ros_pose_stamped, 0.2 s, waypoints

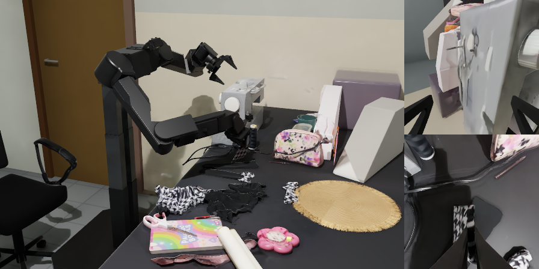R 507 7 94, 24 45 -86, 89 -46 1, 8. L 346 300 333, 79 0 -61, -61 -3 -79, 99. Camera 948 -1725 793, -32 88 -34, 94 34 0
right_pose: {position: {x: 0.5075, y: 0.0072, z: 0.0938}, orientation: {x: -0.823, y: -0.502, z: -0.231, w: 0.135}}
right_gripper: {position: 0.0082}
left_pose: {position: {x: 0.3455, y: 0.3000, z: 0.3333}, orientation: {x: -0.643, y: 0.627, z: -0.315, w: 0.308}}
left_gripper: {position: 0.0993}

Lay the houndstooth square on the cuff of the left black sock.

right_pose: {position: {x: 0.5272, y: 0.0001, z: 0.0693}, orientation: {x: -0.829, y: -0.497, z: -0.217, w: 0.134}}
right_gripper: {position: 0.0000}
left_gripper: {position: 0.0991}
